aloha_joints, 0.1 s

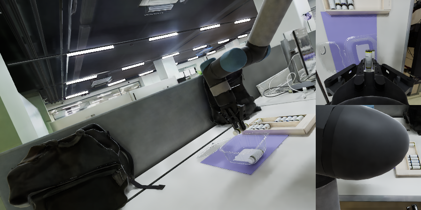R joints -194 -72 112 -123 -91 81, 516 6 136, -12 1 -99, -99 8 12, 21. Camera 71 598 381, 86 -51 -5, -49 -79 -37
[-3.383, -1.256, 1.962, -2.155, -1.590, 1.408, 0.25]

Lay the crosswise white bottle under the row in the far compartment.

[-3.384, -1.260, 1.962, -2.155, -1.591, 1.407, 0.00]
